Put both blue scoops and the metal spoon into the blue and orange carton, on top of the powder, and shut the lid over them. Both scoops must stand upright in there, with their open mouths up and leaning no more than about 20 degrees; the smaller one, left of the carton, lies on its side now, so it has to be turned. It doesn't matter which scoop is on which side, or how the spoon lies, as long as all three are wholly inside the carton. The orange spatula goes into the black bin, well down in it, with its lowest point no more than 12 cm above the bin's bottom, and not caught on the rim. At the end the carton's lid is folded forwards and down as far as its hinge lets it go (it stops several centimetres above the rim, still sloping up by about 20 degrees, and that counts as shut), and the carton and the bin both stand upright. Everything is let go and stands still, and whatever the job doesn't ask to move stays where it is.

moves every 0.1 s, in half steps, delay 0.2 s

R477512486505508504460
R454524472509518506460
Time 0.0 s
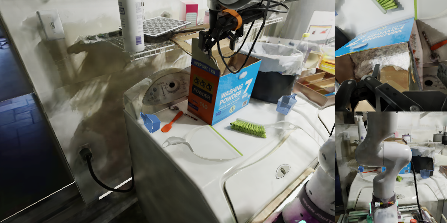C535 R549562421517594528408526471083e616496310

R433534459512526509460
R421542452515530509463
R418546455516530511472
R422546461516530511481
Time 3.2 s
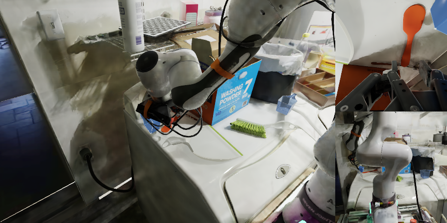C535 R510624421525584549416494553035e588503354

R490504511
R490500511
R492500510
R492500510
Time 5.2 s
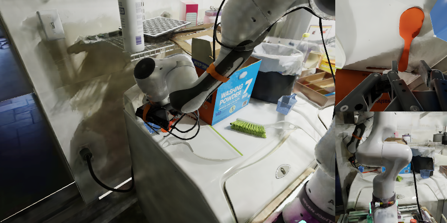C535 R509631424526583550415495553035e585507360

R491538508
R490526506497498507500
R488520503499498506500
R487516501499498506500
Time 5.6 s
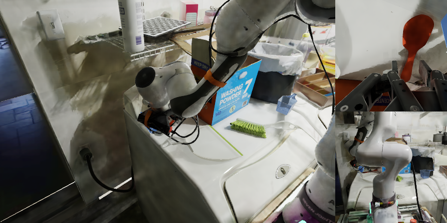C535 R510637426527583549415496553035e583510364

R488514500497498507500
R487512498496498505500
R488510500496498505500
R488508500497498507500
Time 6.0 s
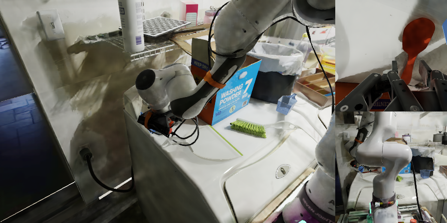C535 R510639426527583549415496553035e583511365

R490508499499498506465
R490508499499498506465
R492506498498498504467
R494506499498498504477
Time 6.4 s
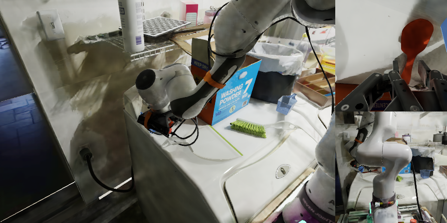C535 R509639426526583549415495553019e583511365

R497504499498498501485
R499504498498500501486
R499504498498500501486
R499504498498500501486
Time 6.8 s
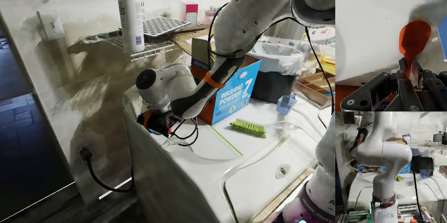C535 R508639426525583549415494553014e583511365

R499504498
R501504497
R501504497
R501504497
R498480489
R494456483
R491430475
R493408469
R500416477
R509434485503498493490
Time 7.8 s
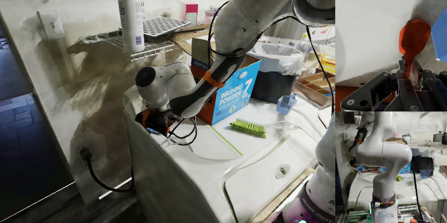C535 R505634424522585548415493553014e583509363

R520456490502500492490
R526472489501500490490
R526478489499502491490
R526478489501502490490
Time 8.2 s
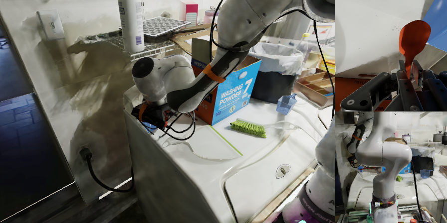C535 R504630424521585549415491552014e584507360

R523476491502502492490
R515480493
R510488496
R504496500
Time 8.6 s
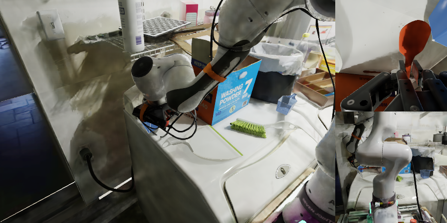C535 R506628422525584549415495552014e585507359

hold
R499504503
R499504503
R497504502
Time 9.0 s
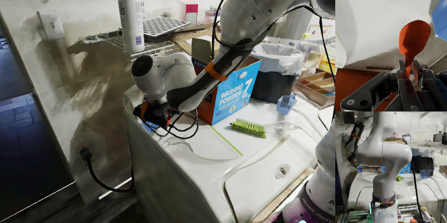C535 R507627422525583549415495553014e585506357

R496504500
R494504499
R494504499
R496504500
R496504500
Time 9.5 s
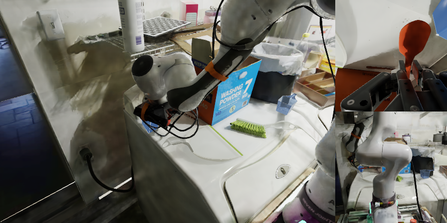C535 R507627422525583549415495553014e586506357

R496504500
R507462489
R519420474
R530376465
R543346459
R556334454506498499490
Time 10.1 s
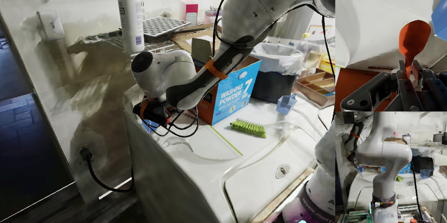C535 R507622419525585546415496553014e588503352

R564334451508498497490
R567340452510500496490
R568344453510500496490
R566348454508500497490
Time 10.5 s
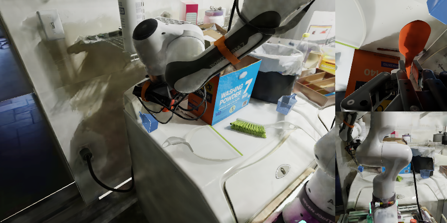C535 R512596412524585546415495552014e597497331

R565350453
R576354467
R589358480
R594386500
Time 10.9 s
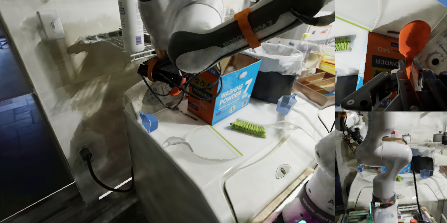C535 R518577407525584548415495552014e604496316

R597412515498502501490
R595436524
R570462518
R568472522
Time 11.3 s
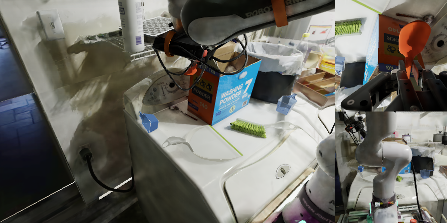C535 R532561409525584548415495552014e611497305

R571476527497500502490
R582474534
R565478525
R567478529
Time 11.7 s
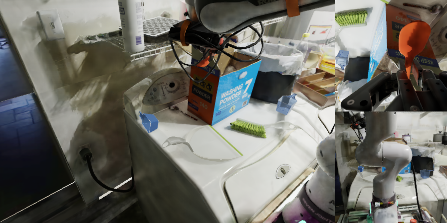C535 R541559413526585546415497553014e614498302

R568476533500498504490
R577474541
R562478535
R563480541500498504490
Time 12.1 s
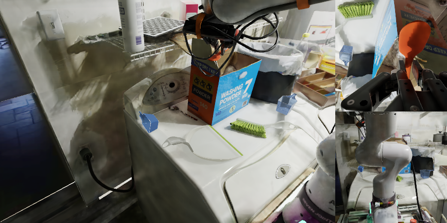C535 R552555419525586544415498553014e616499301

R564482547
R574482558
R558486549
R559492553500500504490
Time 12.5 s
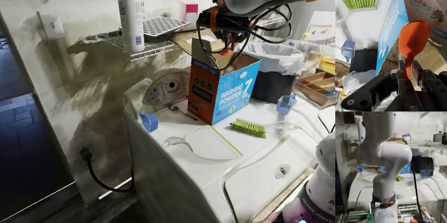C535 R561554425524587543415498553014e618499300

R558496560499500506490
R566500572497498507490
R550502561497498507490
R545508569497500507490
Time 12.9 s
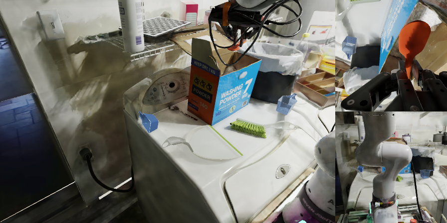C535 R570554432523589541415498553014e618498302

R541510574495500508490
R544512586494500509490
R533506572494500506490
R535508575494500506490
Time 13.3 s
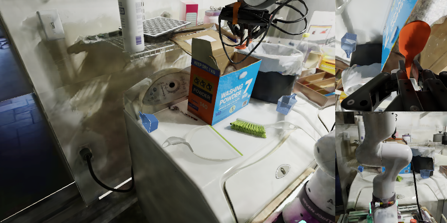C535 R576556438521590538415498553014e618497306

R535508579494500509490
R543508589492500510490
R535504575495500508490
R538504577494500509490
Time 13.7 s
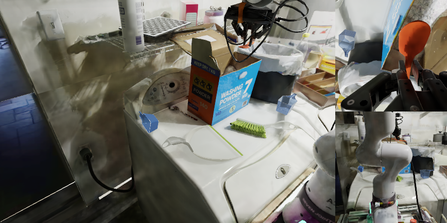C535 R582559447519592534415498553014e616496313

R541504581493500507490
R549504587491500508490
R539500575494500506490
R543500577493500507490
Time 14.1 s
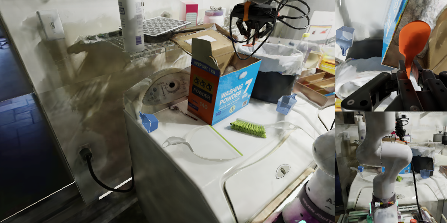C535 R590561457516594529415498553014e615495322

R547500579490500506490
R555500586488502507490
R545498569490502504490
R549500571490502504490
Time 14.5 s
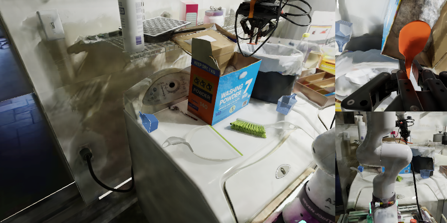C535 R595562465513596525415497552014e613495330

R550500573489502505490
R554498575487502506490
R547496565489502505490
R543496563489502502490
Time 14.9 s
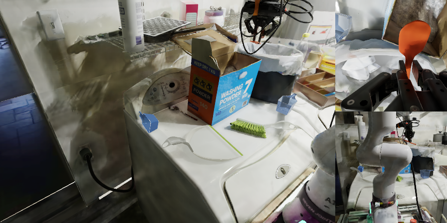C535 R603564475510597520415498553014e612496342

R536496555491502501490
R533494550492502503490
R530492545492502503490
R529490539494502501490
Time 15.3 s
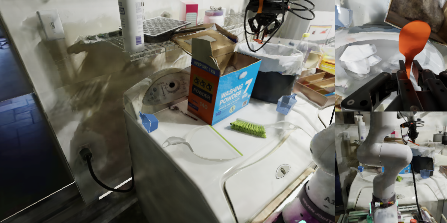C535 R608565481509598516415499553014e611498349

R524490532
R522490528496502500490
R520490525
R522490524
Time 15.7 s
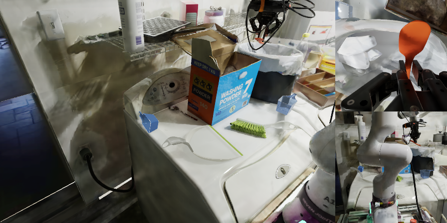C535 R610565485508599514415499553014e610500355

R522490524496502500490
R519490519
R515490517
R512490511
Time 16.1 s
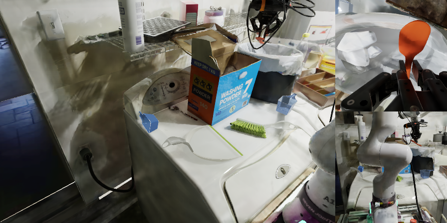C535 R612565487507599512415500553014e610501358

R510488508
R509488506
R510488505
R509490506
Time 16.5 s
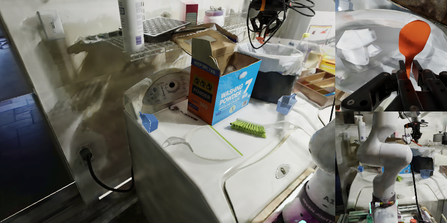C535 R613565488507599512415500553014e610502360

R505494504
hold
hold
hold
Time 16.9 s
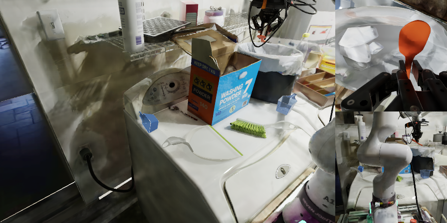C535 R614564488507599511416500554014e610502360

hold
hold
hold
hold
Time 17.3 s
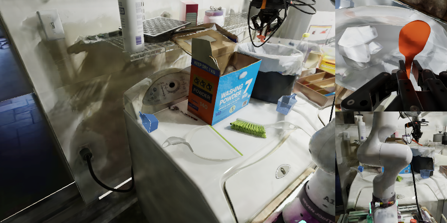C535 R613564489507599511415500553014e610503361

R503530505490500506490
R505558509480500513490
R507562515480498513490
R513576525476498515490
R512584528473498517490
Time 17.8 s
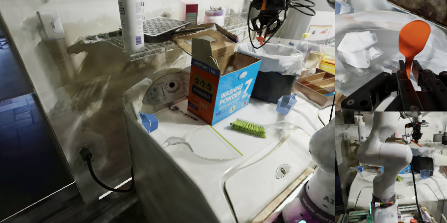C535 R613571488502600503415500553014e610505366

R511568526476498515490
R510574524481500512490
R508578521486500511490
R504574514487500510490
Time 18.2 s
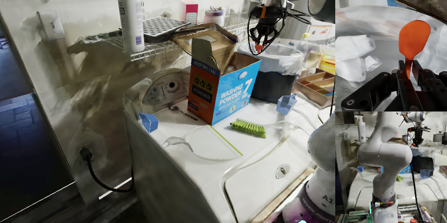C535 R614581490495600491415501553014e610511375

R504580507489500509490
R505584504491500508490
R504580502493500507490
R502578503494500506490
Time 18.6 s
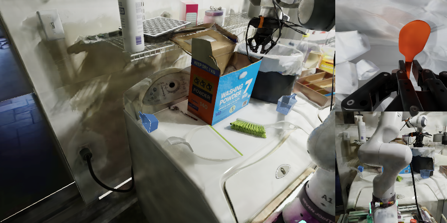C535 R614594490491598484415501552014e611516382

R500570504
R501562506500502504490
R501546506
R500538504
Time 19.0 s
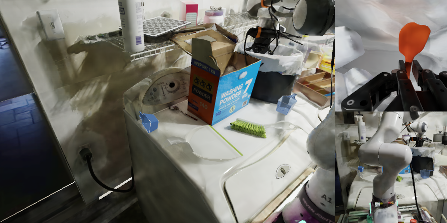C535 R614605490490597479415502552014e611520385

R499534503503502505490
R498532501
R498530501
R500530500
